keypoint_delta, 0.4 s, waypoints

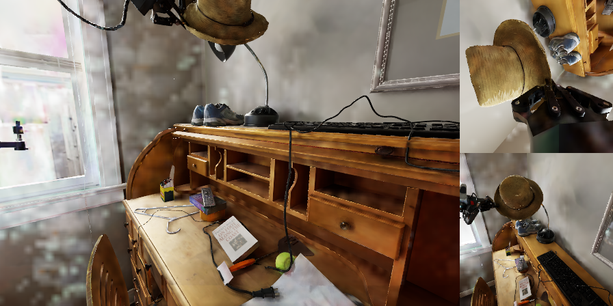R -149 -301 670, 46 30 84, -73 66 16, 4. Camera 458, 0 18 98, 100 -1 0

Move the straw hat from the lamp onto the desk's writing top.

R417531469523530469529522471
